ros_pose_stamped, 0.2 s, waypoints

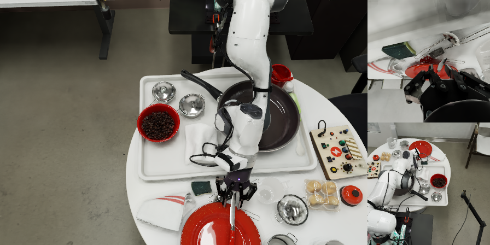R 850 -105 36, 62 -12 -78, 19 98 0, 42. Camera 1022 -256 980, -46 0 -89, 1 100 -1
pose: {position: {x: 0.8500, y: -0.1046, z: 0.0364}, orientation: {x: 0.092, y: 0.938, z: -0.032, w: 0.332}}
gripper: {position: 0.0421}

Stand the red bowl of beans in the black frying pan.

pose: {position: {x: 0.8553, y: -0.1090, z: 0.0421}, orientation: {x: 0.094, y: 0.936, z: -0.033, w: 0.338}}
gripper: {position: 0.0420}
